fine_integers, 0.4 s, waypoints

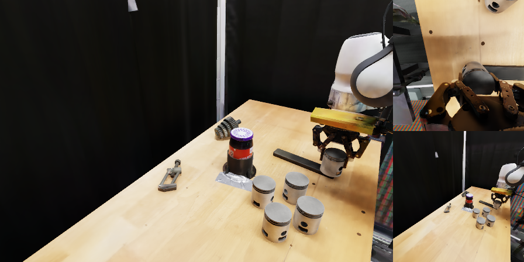R 433 -75 54, -5 2 -100, 99 -9 -6, 58. Camera 412 612 475, 53 -69 -48, -80 -60 -3
43341,-7496,5435,-22845,-20785,389,5844

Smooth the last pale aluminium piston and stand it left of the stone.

46964,-7956,5534,-23336,-20996,-17,1711
